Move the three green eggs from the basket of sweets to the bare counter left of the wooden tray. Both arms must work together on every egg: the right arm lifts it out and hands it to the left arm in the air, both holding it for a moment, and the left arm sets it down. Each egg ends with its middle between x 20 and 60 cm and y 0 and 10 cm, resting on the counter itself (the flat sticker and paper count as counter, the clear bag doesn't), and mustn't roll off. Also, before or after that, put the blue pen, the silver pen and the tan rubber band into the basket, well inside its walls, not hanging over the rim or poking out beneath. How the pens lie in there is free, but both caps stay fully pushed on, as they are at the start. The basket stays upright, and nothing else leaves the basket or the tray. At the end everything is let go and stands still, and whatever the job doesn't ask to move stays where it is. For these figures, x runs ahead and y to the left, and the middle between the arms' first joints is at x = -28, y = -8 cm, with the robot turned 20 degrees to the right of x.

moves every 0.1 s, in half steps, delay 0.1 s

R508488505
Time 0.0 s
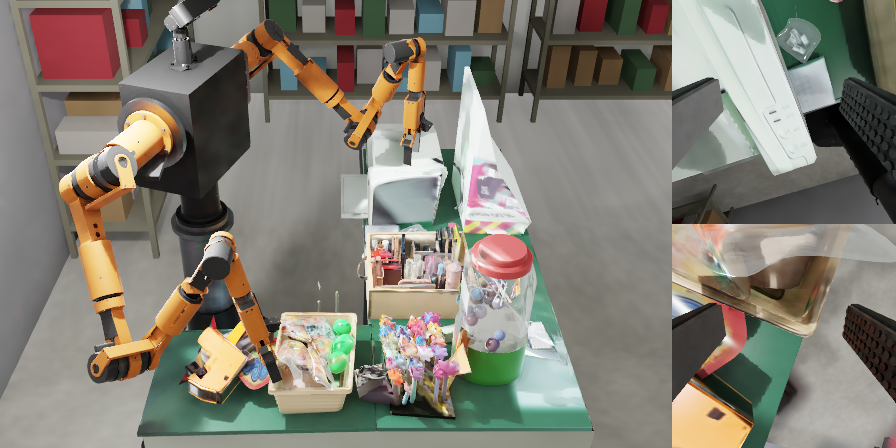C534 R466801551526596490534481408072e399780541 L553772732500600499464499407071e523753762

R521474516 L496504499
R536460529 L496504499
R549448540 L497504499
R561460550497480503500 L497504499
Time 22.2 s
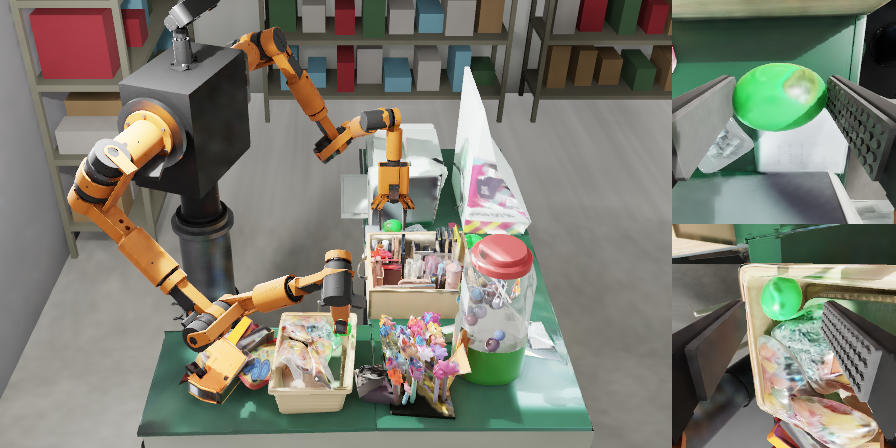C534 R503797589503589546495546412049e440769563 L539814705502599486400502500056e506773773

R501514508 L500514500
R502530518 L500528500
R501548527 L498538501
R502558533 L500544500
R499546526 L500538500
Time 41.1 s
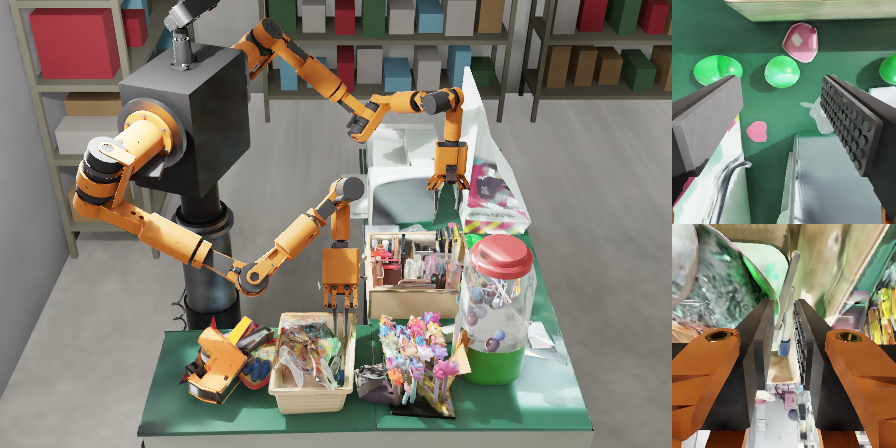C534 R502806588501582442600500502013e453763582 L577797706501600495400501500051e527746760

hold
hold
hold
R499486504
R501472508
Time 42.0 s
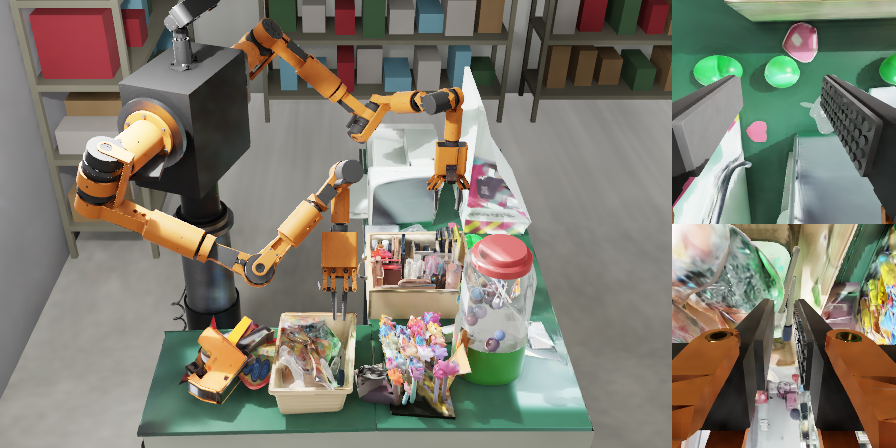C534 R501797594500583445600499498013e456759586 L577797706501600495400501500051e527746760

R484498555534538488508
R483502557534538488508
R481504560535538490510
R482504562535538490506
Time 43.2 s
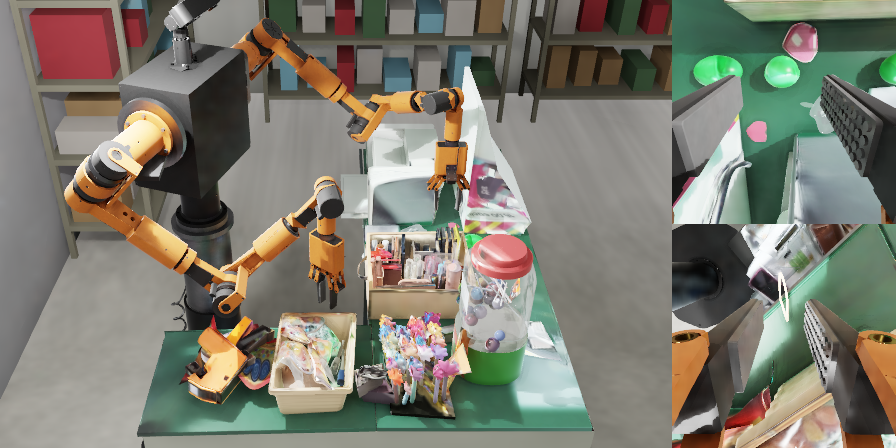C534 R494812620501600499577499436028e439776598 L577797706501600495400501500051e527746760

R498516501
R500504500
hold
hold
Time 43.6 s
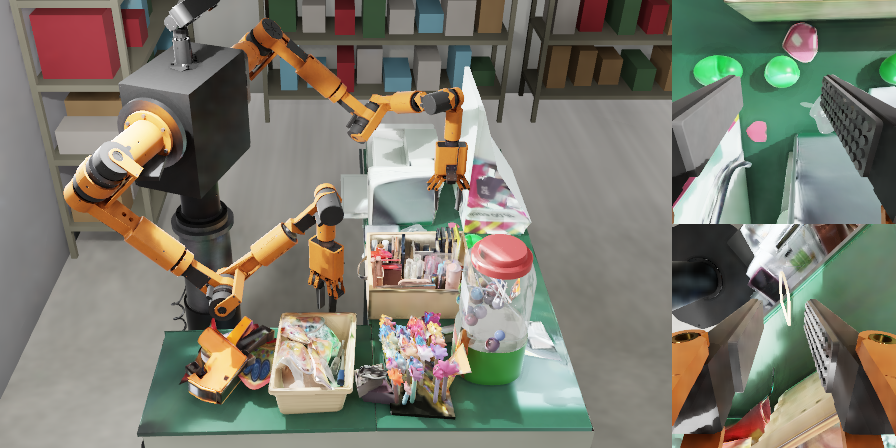C534 R493815620500600499576499436028e436778598 L577797706501600495400501500051e527746760

hold
R499516498
R501532497
R499544498501502502496
R499550498
R499542498e485512482
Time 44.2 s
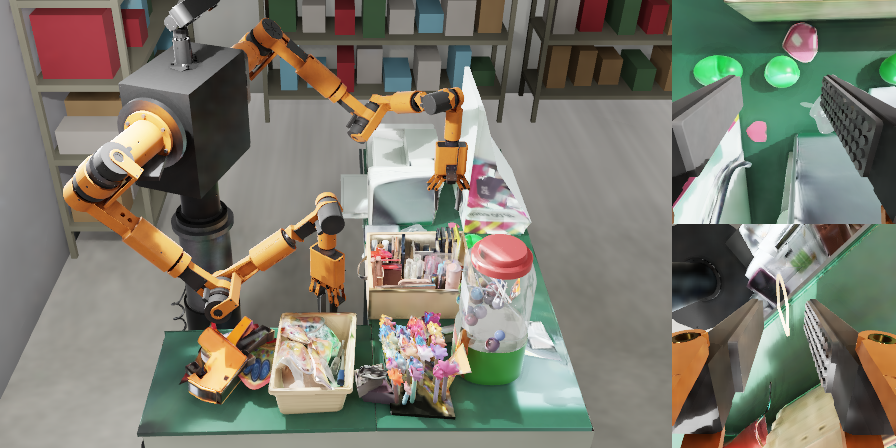C534 R494822620500600500576500435027e434780597 L577797706501600495400501500051e527746760

R499532498e491508480
R499514498
hold
hold
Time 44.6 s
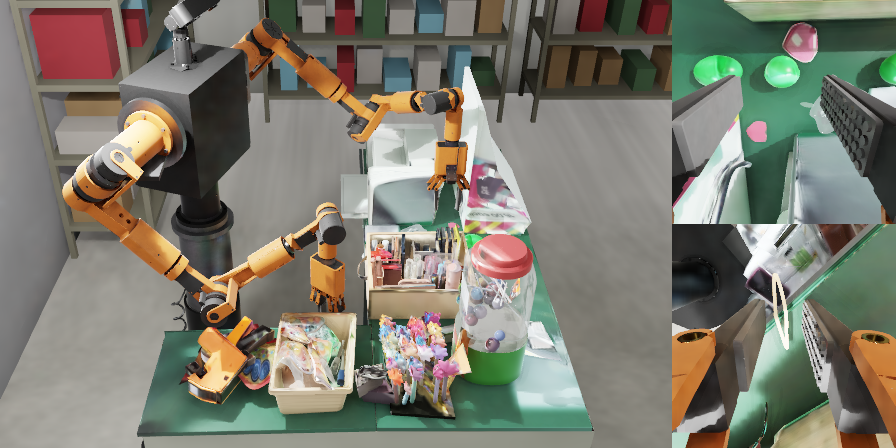C534 R494827620500600499576499435025e432781595 L577797706501600495400501500051e527746760

hold
R500502500500500500485
R500502500500500500485
R500500500500500500481
R500500500500500500492
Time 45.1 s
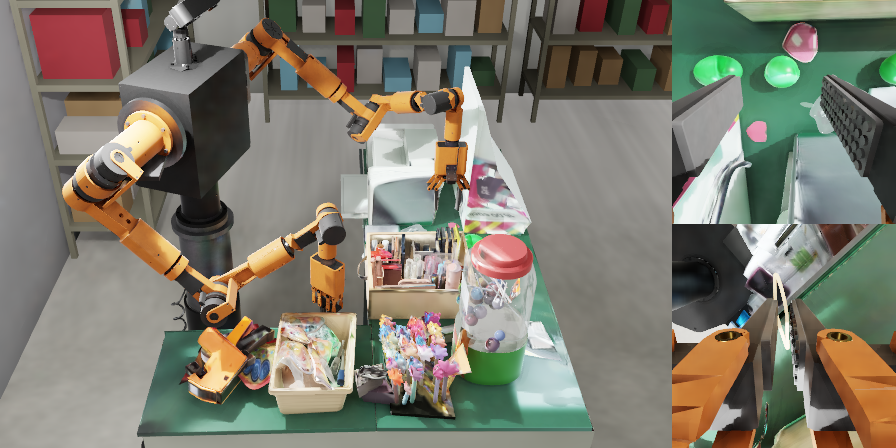C534 R494827620500600499576500435006e432781595 L577797706501600495400501500051e527746760

hold
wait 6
R500484500
R500468500
R500446500
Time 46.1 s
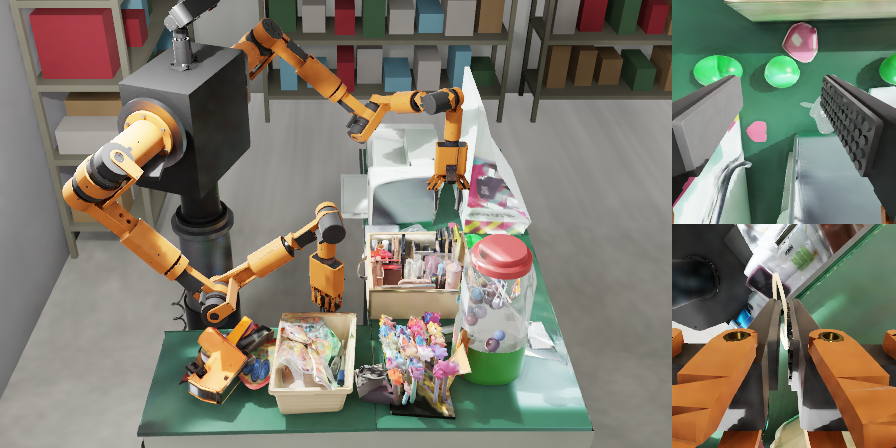C534 R493826619500600499576500435004e433780595 L577797706501600495400501500051e527746760

R501426497
R502410495
R502396495e557454486
R513410465499486498496e556452454
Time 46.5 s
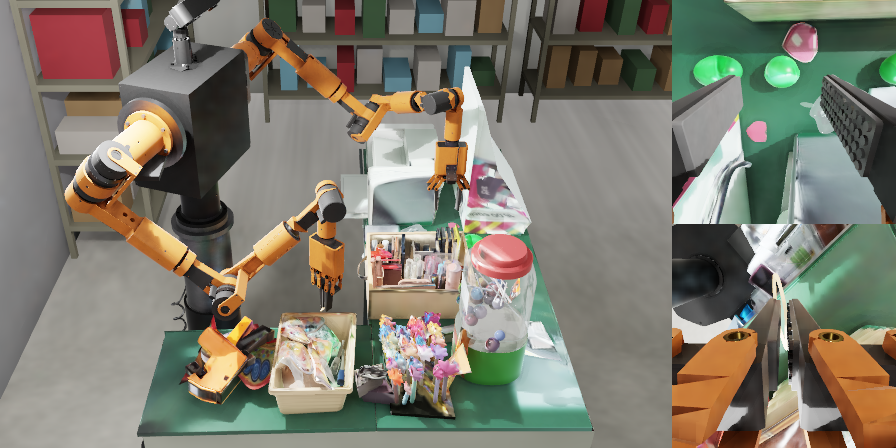C534 R493809619499600499576500435004e440775593 L577797706501600495400501500051e527746760

R524432432499470498496
R532460407500464500496
R536482395500458500496
R528506413500466500496
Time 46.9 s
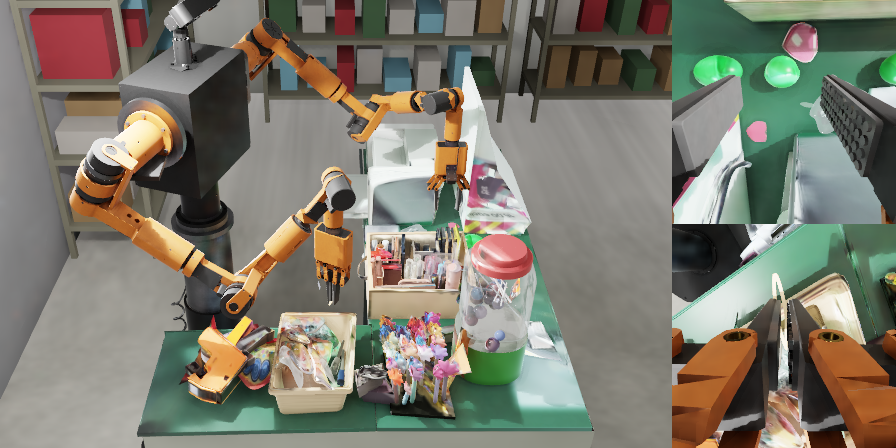C534 R499796604500600499590500455004e449766581 L577797706501600495400501500051e527746760

R520524437500476500496
R511544466500488500496
R504556488
R499550498
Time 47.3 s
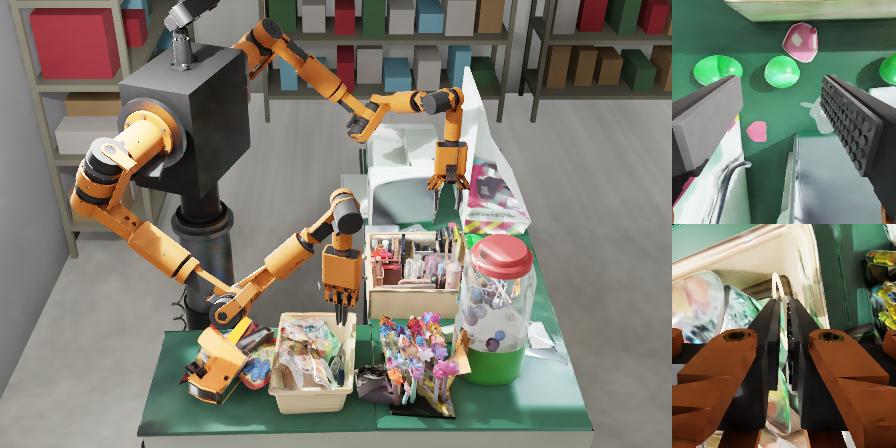C534 R503802593501600500595499469004e447766570 L577797706501600495400501500051e527746760

R497536499
R498518501500500500514e490512512
R497504499500500500508e497506514
R500500500500500500506
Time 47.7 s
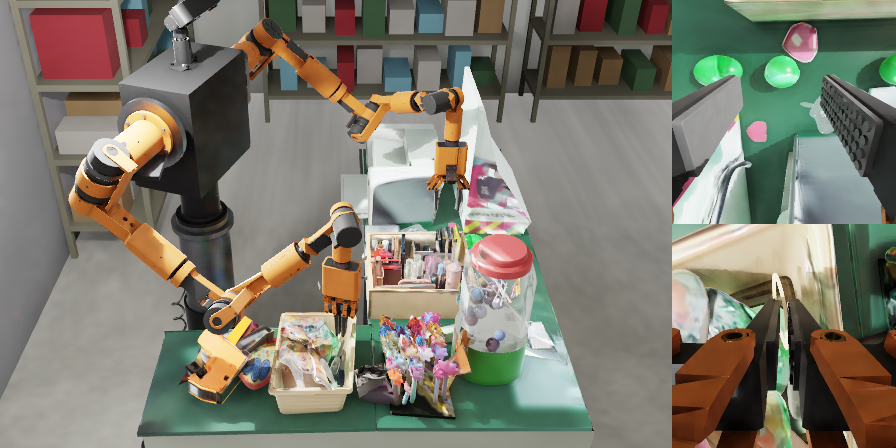C534 R502809593500600500595500470009e444769571 L577797706501600495400501500051e527746760

hold
hold
hold
hold
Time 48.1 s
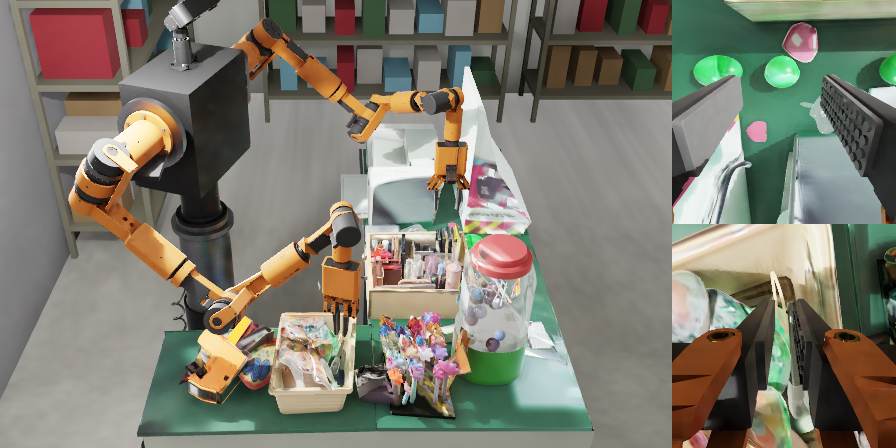C534 R502809593500600500595500470012e444769571 L577797706501600495400501500051e527746760

R500486500
R501472502
R502450499
R502434499
R503436501499502498511
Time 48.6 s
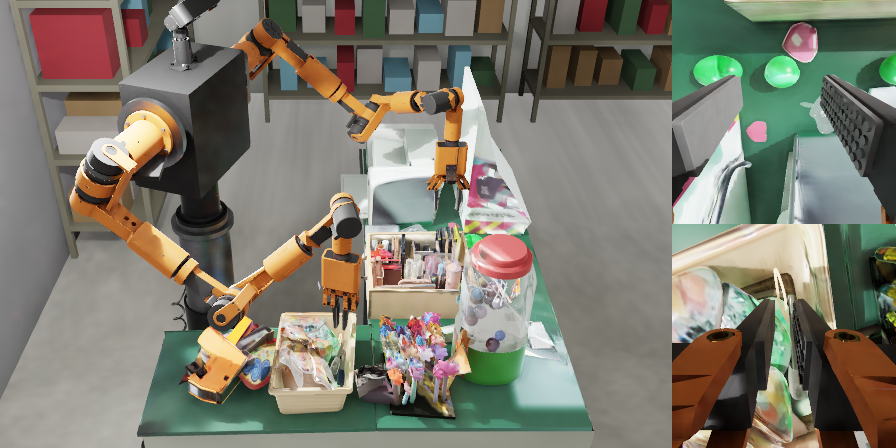C534 R502801592500600499595500470012e447766571 L577797706501600495400501500051e527746760

R501446502500500500511
R500454500500500500520
R502456499500500500514
R502464499500500500517
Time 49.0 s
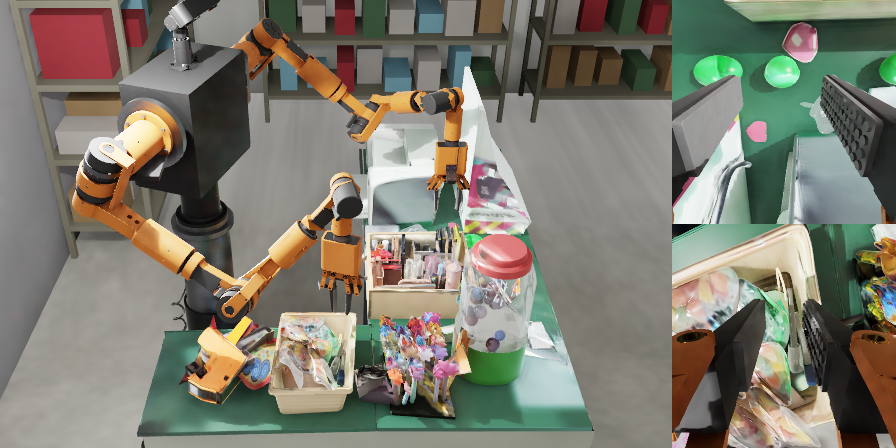C534 R502790592500600499595500469028e452761572 L577797706501600495400501500051e527746760

R502470499499500498510e513486512
R500480500500500500510e507492514
R501486502500500500505
R500492500
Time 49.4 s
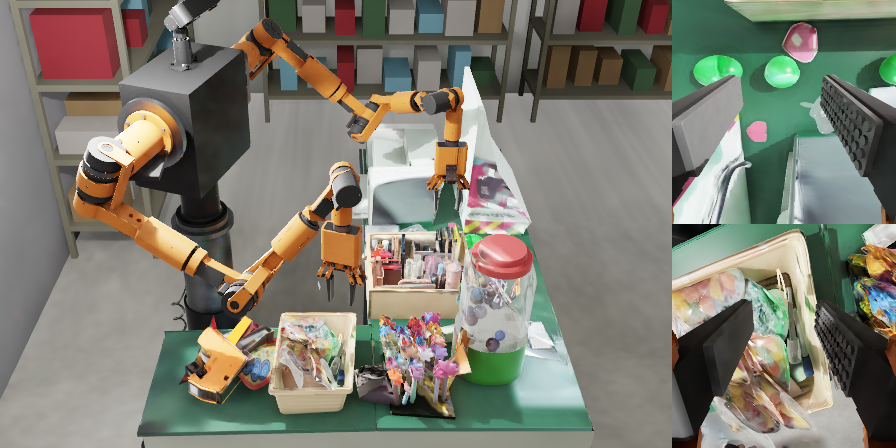C534 R502785593500600500595500469042e454758573 L577797706501600495400501500051e527746760

hold
hold
hold
hold
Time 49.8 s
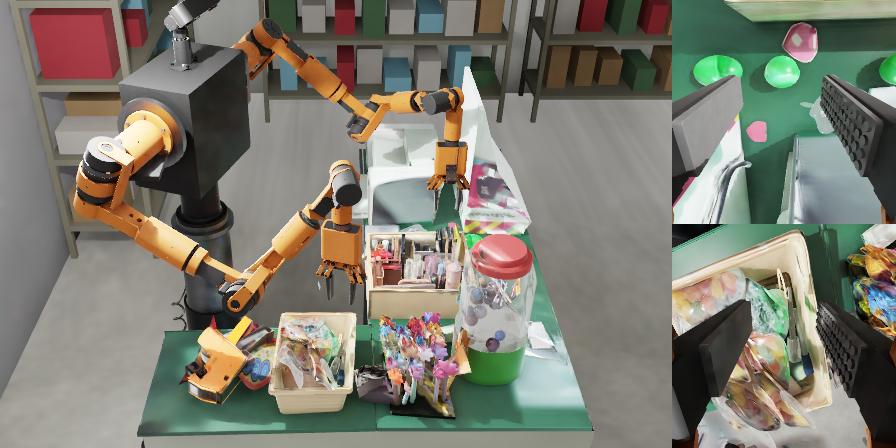C534 R502784593500600500595500470043e455757573 L577797706501600495400501500051e527746760

hold
hold
hold
hold
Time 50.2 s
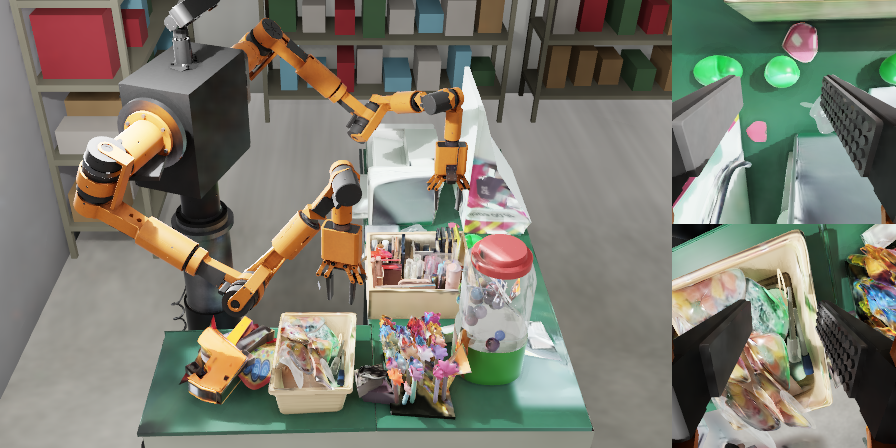C534 R502784593500600500595500470043e455757573 L577797706501600495400501500051e527746760

hold
hold
hold
hold
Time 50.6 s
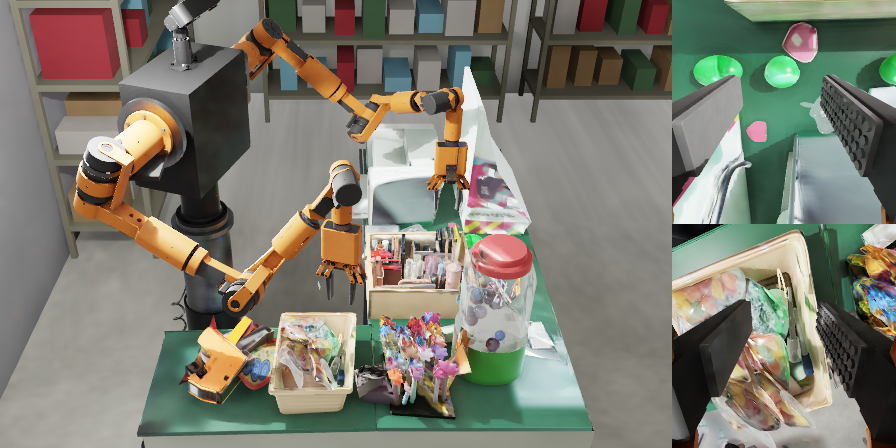C534 R502784593500600500595500470043e455757573 L577797706501600495400501500051e527746760

hold
hold
hold
hold
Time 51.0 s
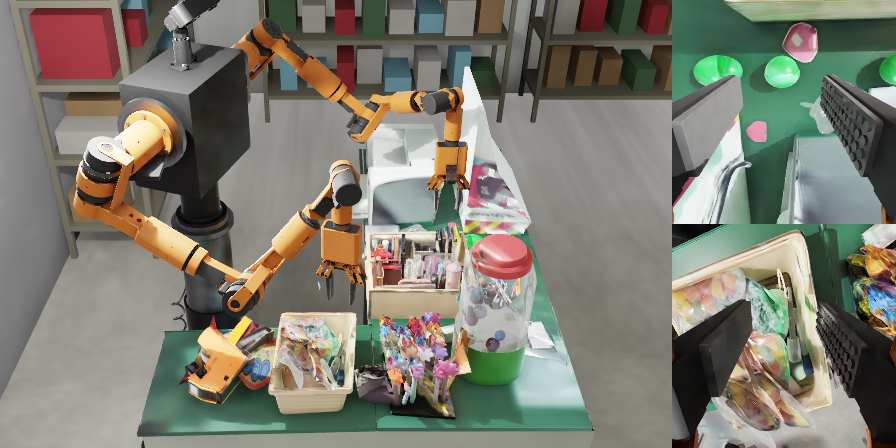C534 R502784593500600500595500470043e455757573 L577797706501600495400501500051e527746760

done
